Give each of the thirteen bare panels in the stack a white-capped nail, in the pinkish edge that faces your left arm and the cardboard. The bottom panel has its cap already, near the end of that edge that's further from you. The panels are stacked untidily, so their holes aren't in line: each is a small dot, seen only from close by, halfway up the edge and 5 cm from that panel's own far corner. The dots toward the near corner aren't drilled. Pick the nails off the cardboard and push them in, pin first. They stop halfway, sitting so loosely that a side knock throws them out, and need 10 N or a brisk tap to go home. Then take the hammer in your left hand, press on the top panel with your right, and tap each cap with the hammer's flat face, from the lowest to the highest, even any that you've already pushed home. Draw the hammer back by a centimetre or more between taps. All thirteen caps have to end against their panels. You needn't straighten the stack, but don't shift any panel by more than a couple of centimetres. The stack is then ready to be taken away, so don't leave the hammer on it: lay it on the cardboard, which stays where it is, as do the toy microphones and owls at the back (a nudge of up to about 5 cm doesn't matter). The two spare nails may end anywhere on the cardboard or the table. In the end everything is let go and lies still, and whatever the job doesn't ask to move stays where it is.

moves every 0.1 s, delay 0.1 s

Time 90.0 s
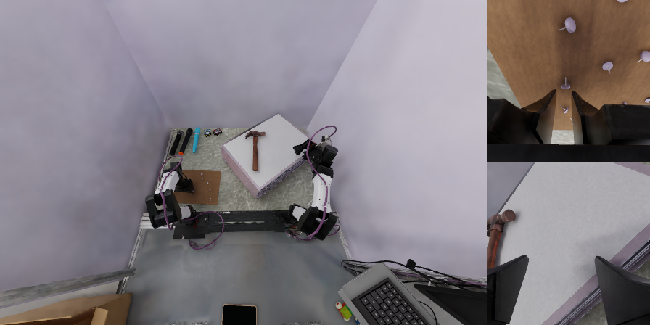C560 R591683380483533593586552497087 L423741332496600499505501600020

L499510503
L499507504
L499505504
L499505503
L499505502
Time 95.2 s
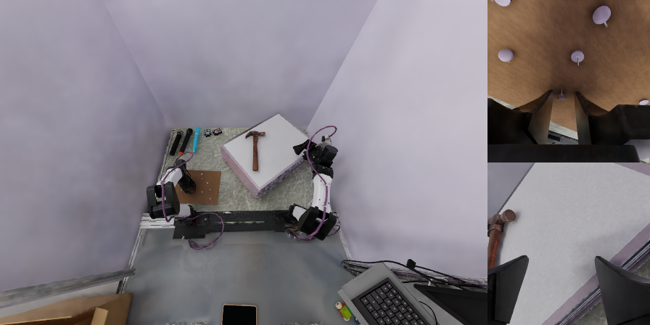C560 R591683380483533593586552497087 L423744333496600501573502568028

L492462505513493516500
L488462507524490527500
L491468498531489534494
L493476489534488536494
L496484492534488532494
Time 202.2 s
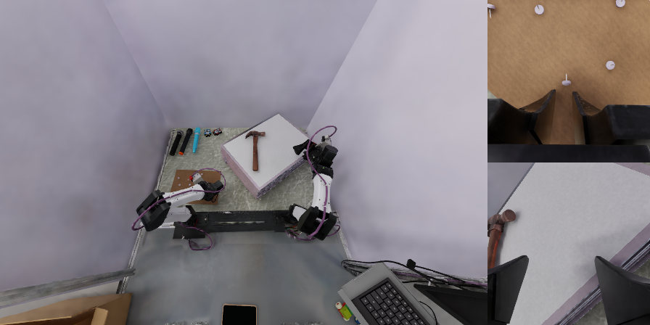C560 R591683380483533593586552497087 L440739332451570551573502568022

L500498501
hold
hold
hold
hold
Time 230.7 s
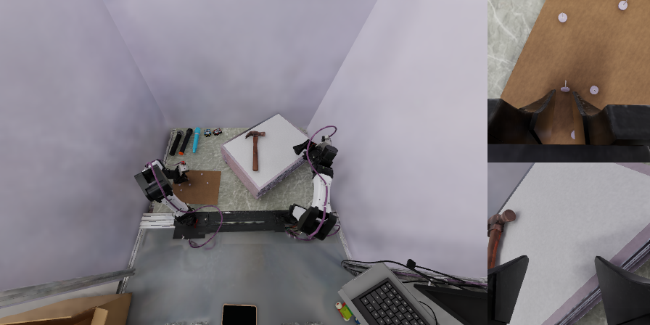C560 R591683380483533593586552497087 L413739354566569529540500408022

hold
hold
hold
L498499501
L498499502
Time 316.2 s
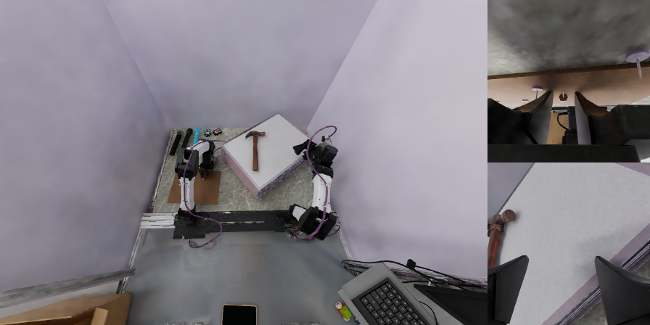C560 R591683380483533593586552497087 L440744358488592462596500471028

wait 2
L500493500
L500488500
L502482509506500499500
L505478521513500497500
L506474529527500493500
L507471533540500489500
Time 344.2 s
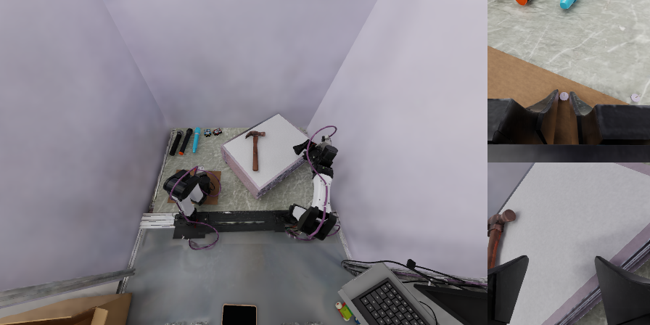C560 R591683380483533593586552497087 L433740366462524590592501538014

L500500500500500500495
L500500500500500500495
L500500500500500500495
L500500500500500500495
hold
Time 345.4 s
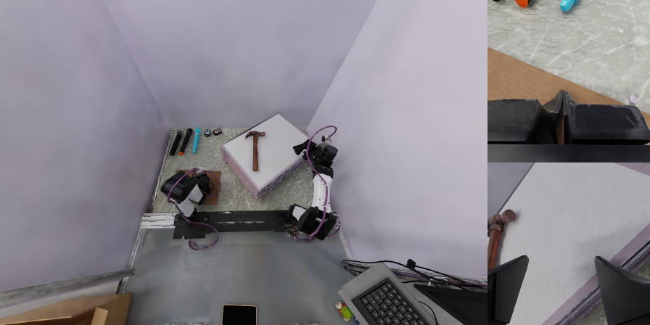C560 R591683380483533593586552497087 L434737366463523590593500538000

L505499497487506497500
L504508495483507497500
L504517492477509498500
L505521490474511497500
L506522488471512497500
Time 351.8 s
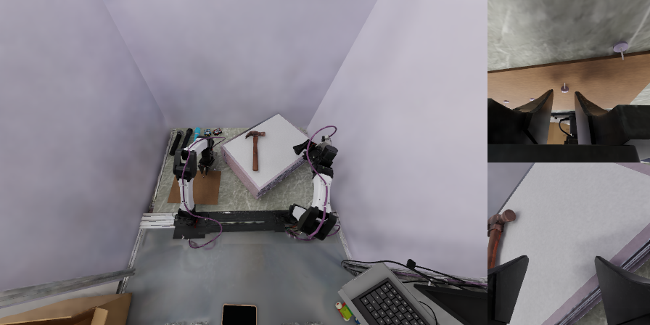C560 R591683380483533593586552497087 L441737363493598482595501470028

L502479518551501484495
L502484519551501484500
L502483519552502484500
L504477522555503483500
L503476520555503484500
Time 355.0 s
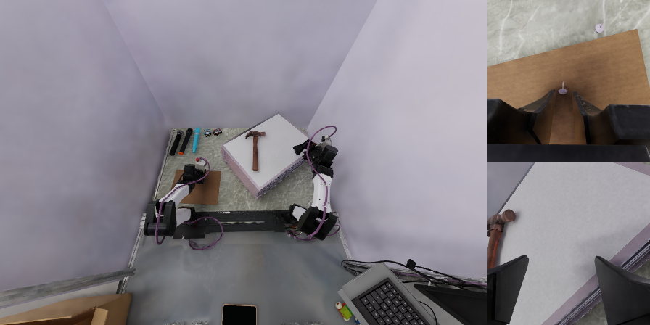C560 R591683380483533593586552497087 L439741358521571568596500471023

L499503503
L499502502
L499503501
L499503500
L499504499
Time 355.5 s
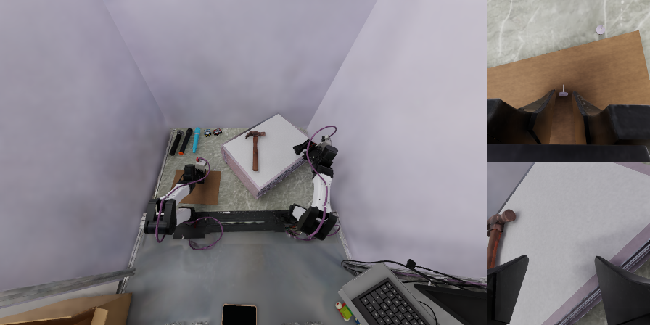C560 R591683380483533593586552497087 L439741359521570569596500471023

L499504499
L499502499
hold
hold
hold
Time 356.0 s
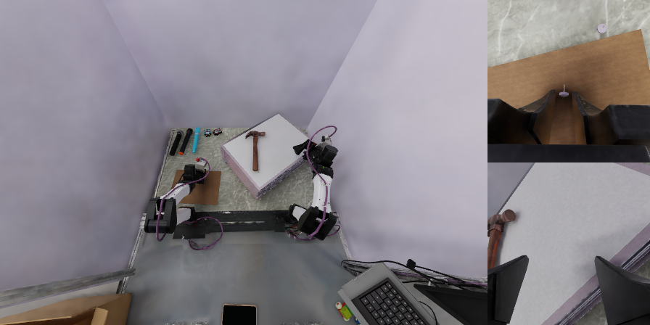C560 R591683380483533593586552497087 L439742359521570568596500471023

hold
L500500499
L500500499500500500494
L500500499500500500494
L500500499500500500488
L499500499500499500490
L499500499500499500492
L499499499500499500494
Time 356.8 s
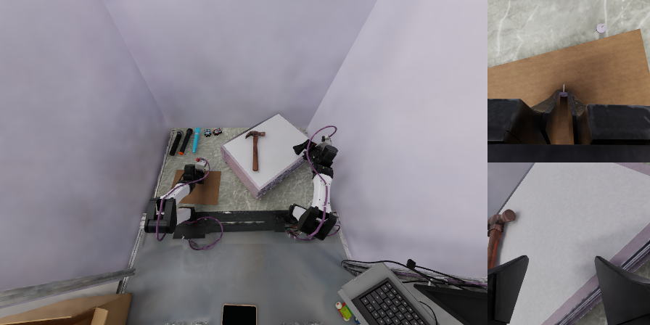C560 R591683380483533593586552497087 L439742359521570568595500470010

L499500499500499500495
L499500499500499500495
L499493497498499500504
L499486496
L507465501501505499500
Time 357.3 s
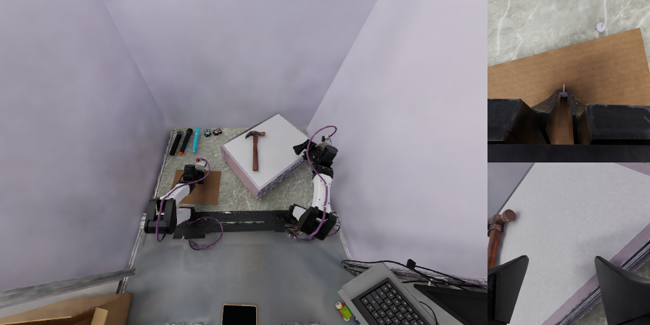C560 R591683380483533593586552497087 L439742358521571567595500470010

L515444510506510498500
L534425526515521494500
L551419533521531491500
L564425532522539487500
L570428530521543486500
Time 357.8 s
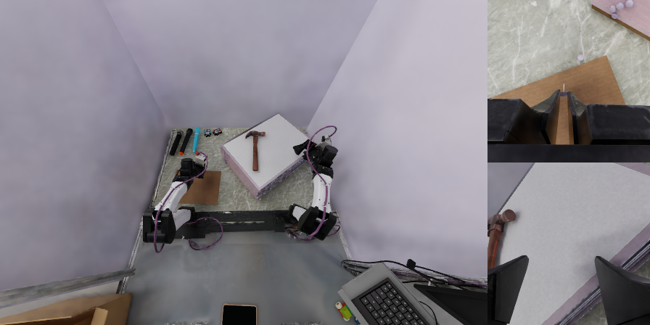C560 R591683380483533593586552497087 L448720365538558572588501453010

L566433534520539485500
L562434537520534486500
L550450531515525489500
L539466522510518493500
L531478517507512496500
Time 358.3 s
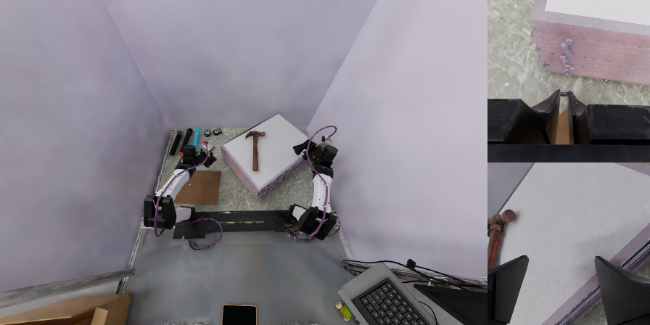C560 R591683380483533593586552497087 L465705377568541561568498426010

L528484516506508497500
L525484517506506497500
L522483516506504497500
L517481515506502498500
L514481514506501498500
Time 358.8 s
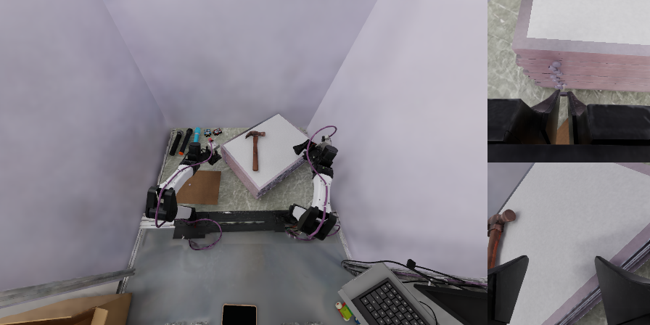C560 R591683380483533593586552497087 L472706379572541557563498422010

L511482513505501498500
L509484513504501498500
L508485512504501498500
L508484510504501498500
L507485509504501498500
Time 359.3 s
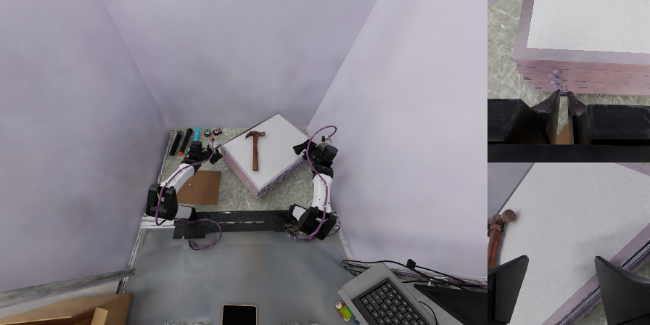C560 R591683380483533593586552497087 L473705380572540557563499422010

L507484509504501498500
L507484509504501498500
L507486508504501498500
L505491505502500498500
L502498501
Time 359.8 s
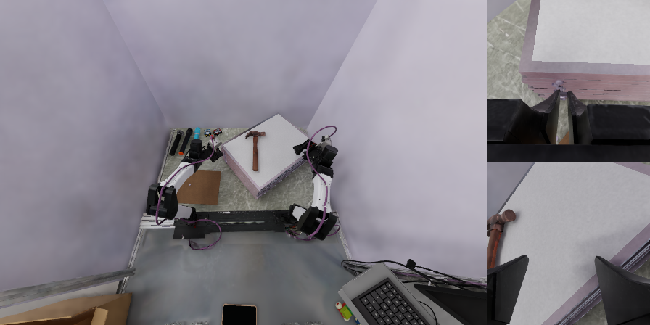C560 R591683380483533593586552497087 L475701383573537558562501422010

hold
hold
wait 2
L501501501
L502501502
L502501502
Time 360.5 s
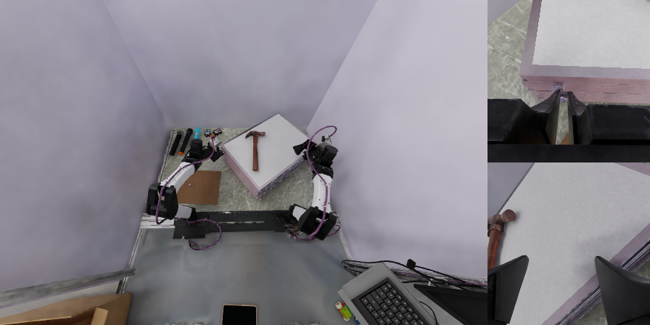C560 R591683380483533593586552497087 L475701383573537558562500422010

L502500502
L501498502
L501497502
L500497502
L500497502
L500497501
hold
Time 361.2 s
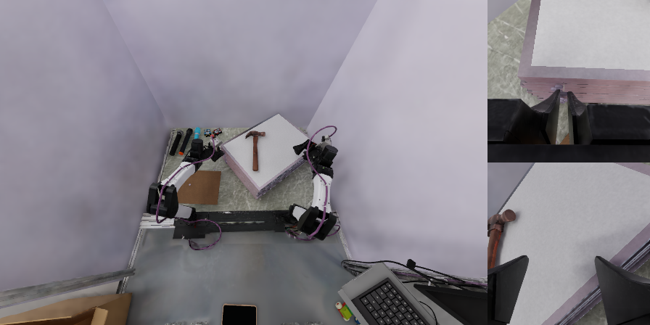C560 R591683380483533593586552497087 L476701383573537558562500422010

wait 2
L502500501
L505500503
L504500503
L503500503
hold
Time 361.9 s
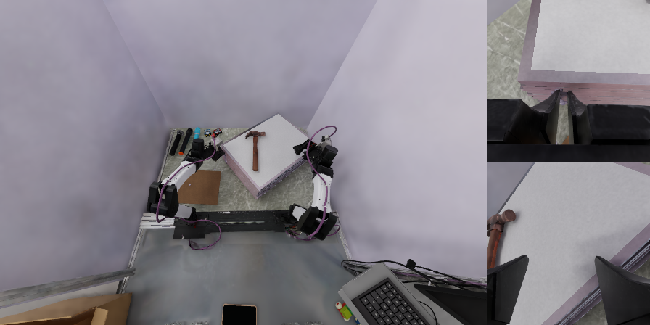C560 R591683380483533593586552497087 L476701384573537558562500422010

hold
hold
L505499503501500500490
L509500506
L512499508
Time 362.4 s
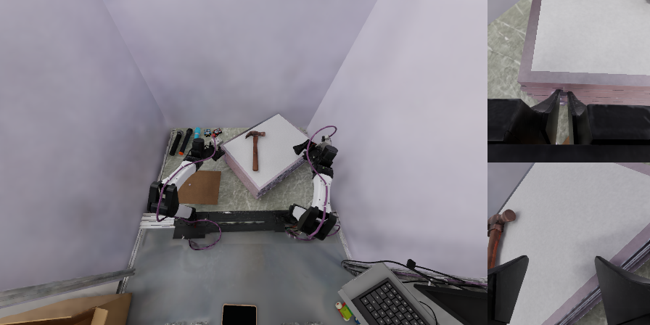C560 R591683380483533593586552497087 L477701384572537558563500422010

L513499509
L512499509
L509499506
L509499506
L509499506
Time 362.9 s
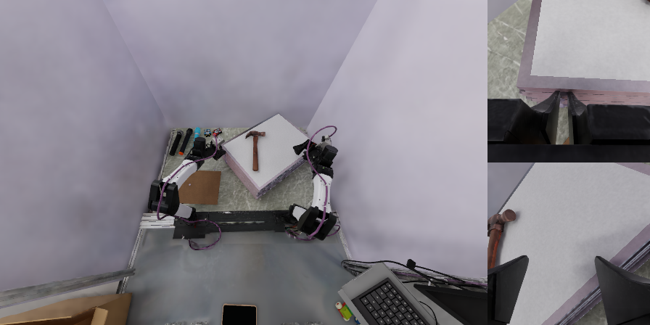C560 R591683380483533593586552497087 L478701385572538558563499422010

L509499506
L509499506
L509499506
L509499506
L509499506
L509499506
L509499506
L509499506
L509499506
L507499504502501499514
L505499503503501499510
L505499503503501500509
L508499500502503499500
L506498496502505499500
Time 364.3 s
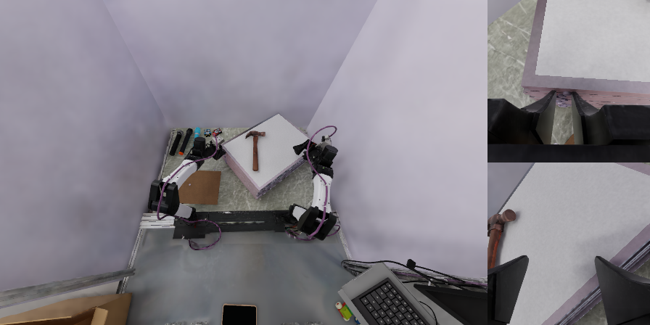C560 R591683380483533593586552497087 L477701386571539559565500424020

L504496492502506499500
L491492484504505498500
L478488475505504497500
L459499459505501496500
L442513447505496497500
L437532439504495497500
L439542437503495498500
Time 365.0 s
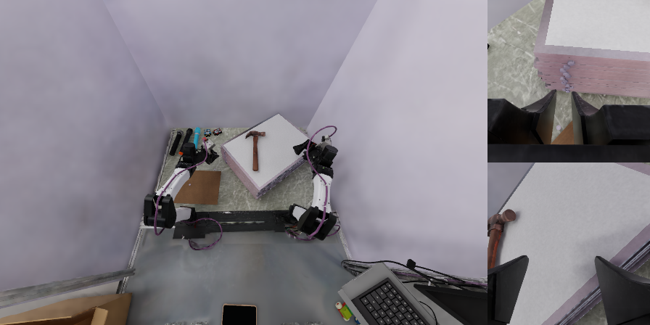C560 R591683380483533593586552497087 L461701374568532566569501428020

L442542441505496499500
L444540443508497500500
L447539447508497501500
L451542448506497502500
L463540454504498501500
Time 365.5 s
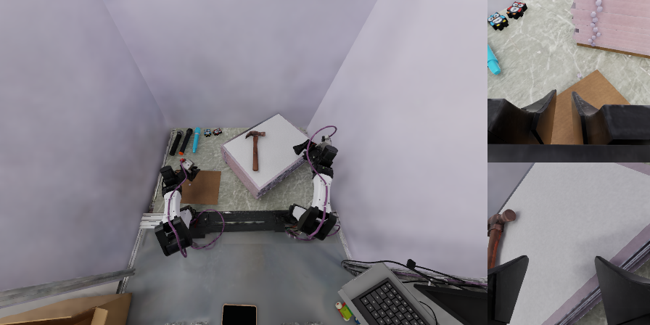C560 R591683380483533593586552497087 L431713357552526581582510444020

L473538458502499500500
L485535462502501498500
L491530465502502498500
L485523473503499497500
L478517481505496496500
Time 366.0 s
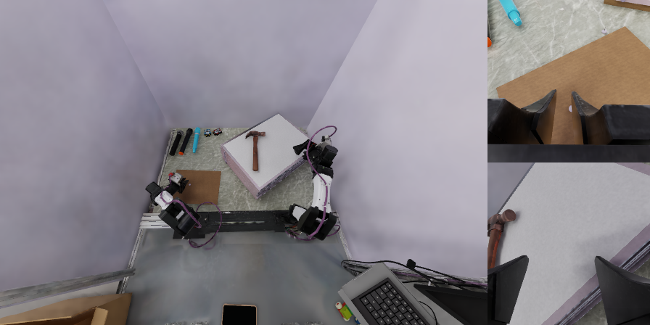C560 R591683380483533593586552497087 L415727345543530585587512452020

L488516491505496493500
L500515498505497491500
L516510504505500491500
L524511504503500489500
L531511500501501486500
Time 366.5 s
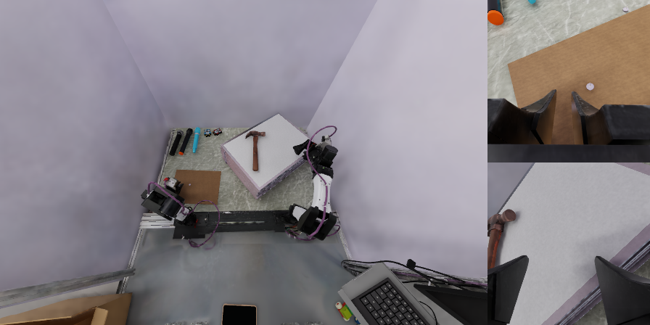C560 R591683380483533593586552497087 L409735345539529587589512456020

L531508497500501485500
L524501496501501488500
L520498496501501489500
L518496495502500490500
L518497495502500490500
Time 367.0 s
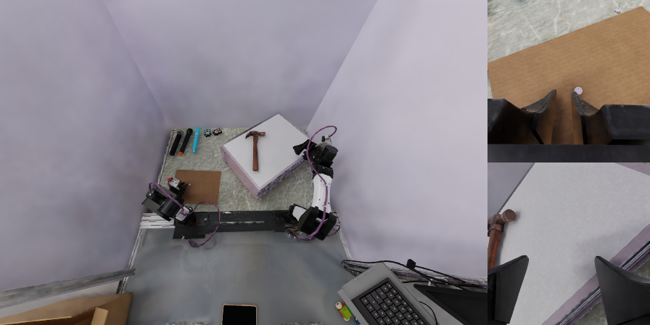C560 R591683380483533593586552497087 L412737345541528587589507456020

L518497495502501491500
L518497494502501490500
L516497495501501491500
L512497496501501493500
L509499497500501496500
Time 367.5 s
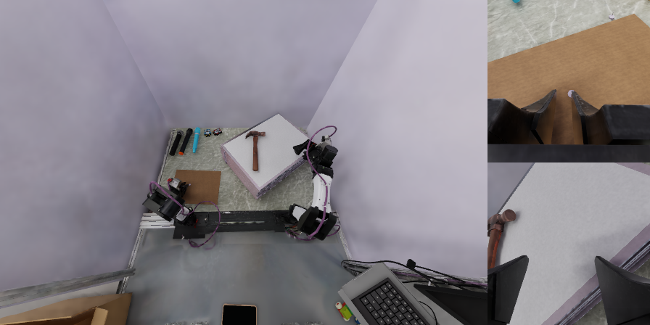C560 R591683380483533593586552497087 L415737344543524587589502455020

L504499498
hold
hold
hold
L498501501
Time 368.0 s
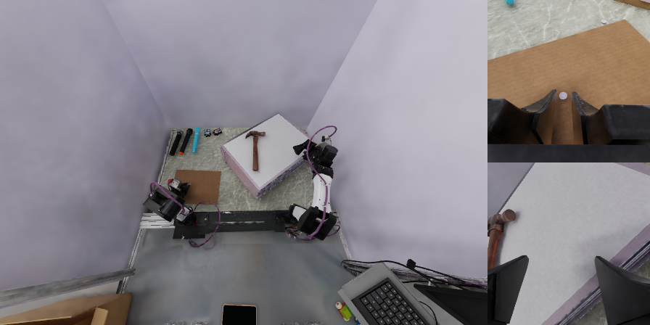C560 R591683380483533593586552497087 L417736344544523587589500455020

L498501501
L498501501
L497501501
L497501501
L498500501
L498501501
L499506503
L500511505
L502512505
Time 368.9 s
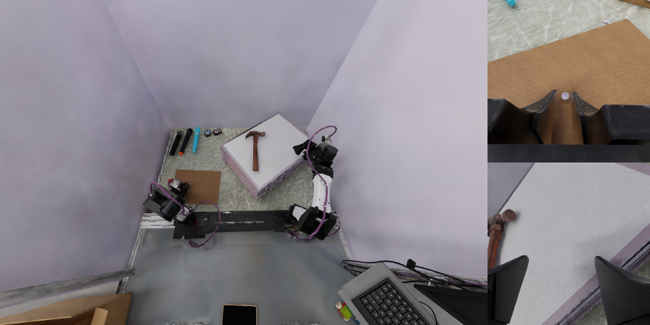C560 R591683380483533593586552497087 L417737345544523587589502454020

L502512504
L499508504
L498506502
L498505501
L499505499497498499500
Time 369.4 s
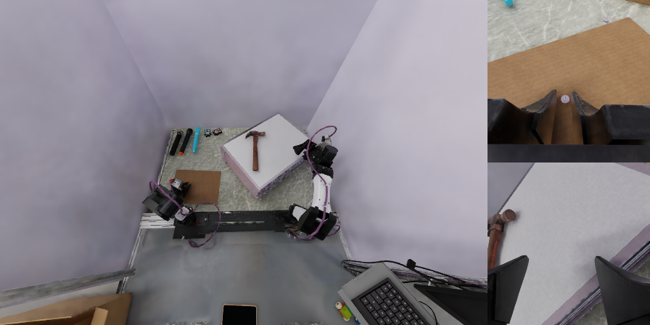C560 R591683380483533593586552497087 L417738346544522587589502454020

L500506499497499499500
L501506498497499499500
L501505498
L501504499
L501502499
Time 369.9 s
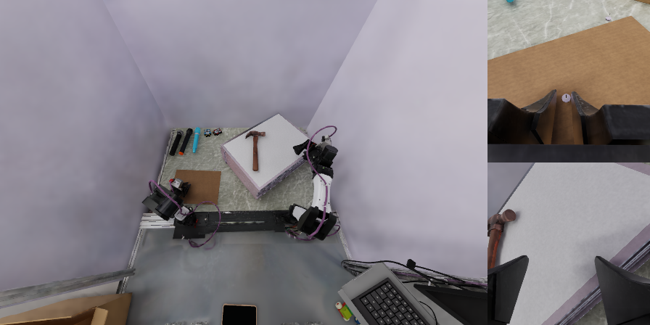C560 R591683380483533593586552497087 L417739346543523587589501455020

hold
hold
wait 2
L500500500500500499495
L500500500500500499495
L500500500500500499495
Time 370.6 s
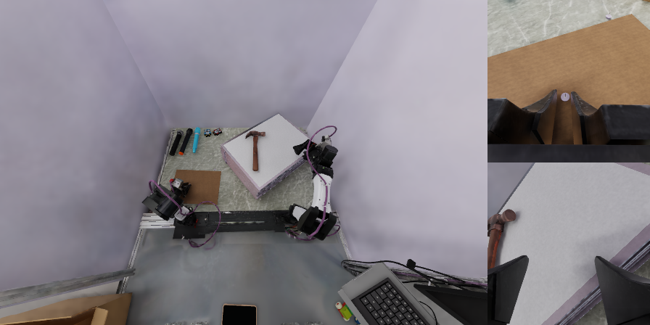C560 R591683380483533593586552497087 L417740346543524587589500455016

L500499500501500500495
L500499500501500500495
L500499500501500500495
L500499500501500500495
L500499500501500500495
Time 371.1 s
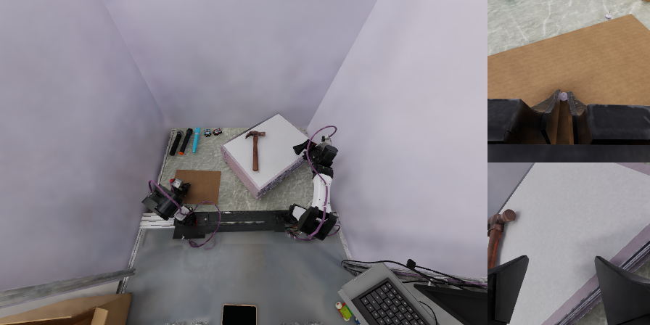C560 R591683380483533593586552497087 L417740346544524587589500455010

L501499500501500500495
L501499500501500500495
L501497499498500500508
L500494497495499500500
L497494495484499505500
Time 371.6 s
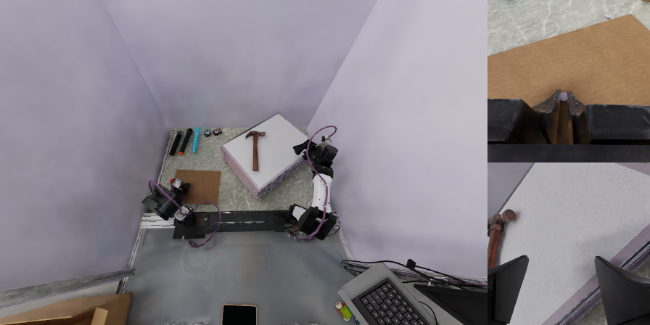C560 R591683380483533593586552497087 L418740345544524587589500455010

L491496494473498511500
L489497496463501518500
L491500494456501521500
L493504490452501523500
L492506487450499526500
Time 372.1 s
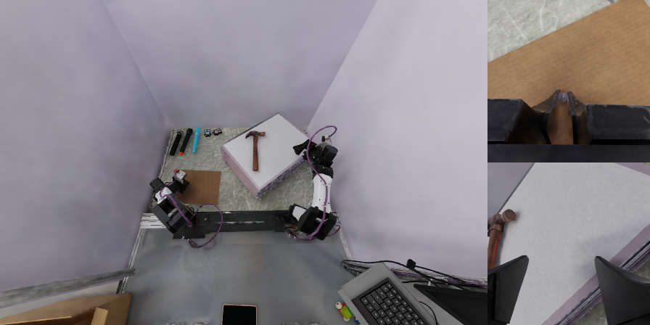C560 R591683380483533593586552497087 L418735347542558570585503447010

L489504486451499530500
L487502486451499533500
L486499487453499536500
L485496488455500539500
L484493489458501541500
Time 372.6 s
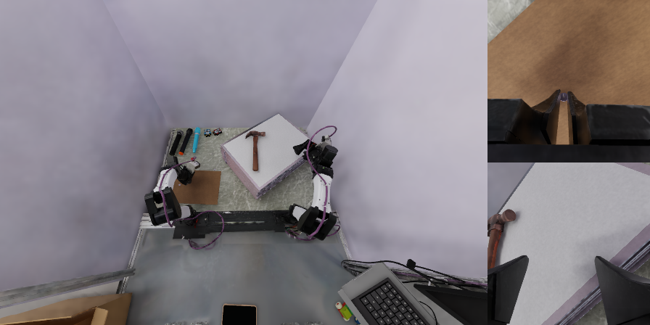C560 R591683380483533593586552497087 L421736348521595523576499435010

L484490490460502543500
L487490492464504541500
L490491495467506538508
L491498497478504528500
L490505500487502520500
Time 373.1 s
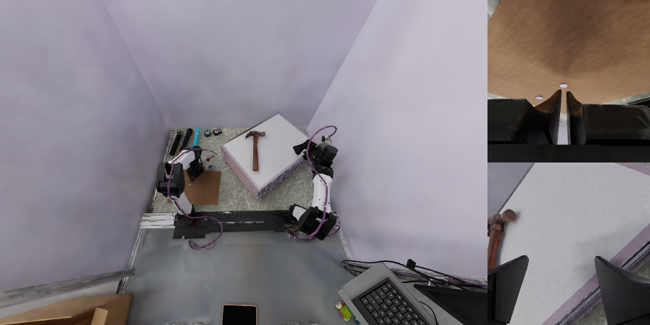C560 R591683380483533593586552497087 L423739350483596480568497427006

L488507496494500513508
L487507497496500510500
L489507497498500508500
L490508497498501507508
L491506496498501507500
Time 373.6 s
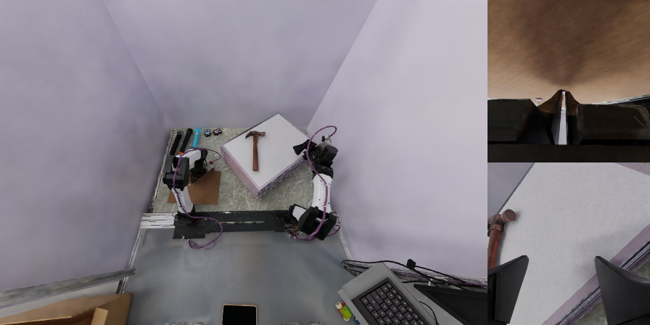C560 R591683380483533593586552497087 L422743348477594474568497427004

L491504496498501507500
L491501497499500506508
L490499497499500506500
L491498498499500506500
L492498498499501506508
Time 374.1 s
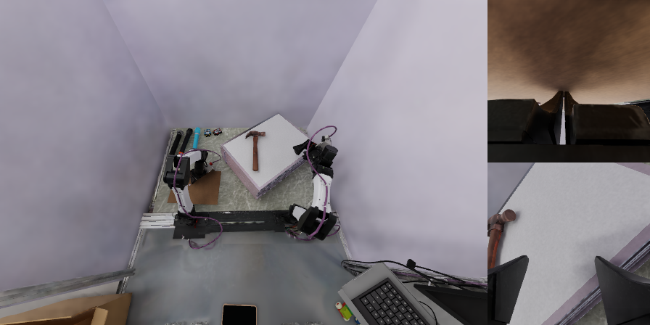C560 R591683380483533593586552497087 L422745348476593473568497427002

L492498498499501506500
L491498498499501506500
L492498498499500505508
L494498498499500504500
L497498499
L499499499
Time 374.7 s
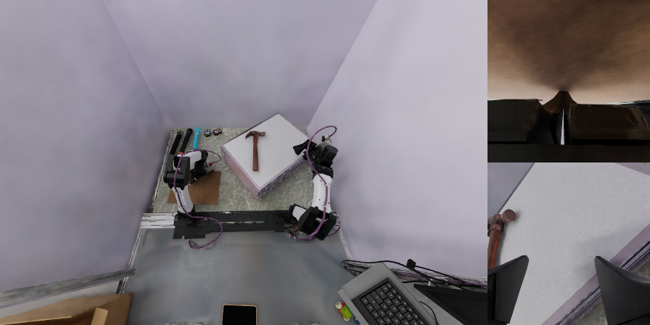C560 R591683380483533593586552497087 L420744348472592473568500427000

L500499498
hold
hold
hold
hold
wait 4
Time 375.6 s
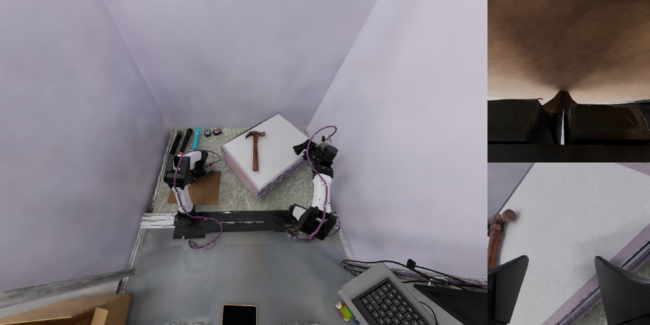C560 R591683380483533593586552497087 L420744347471592473568500427000

hold
hold
L500500500500500499528
L500500500500500499528
L501500501500500499522
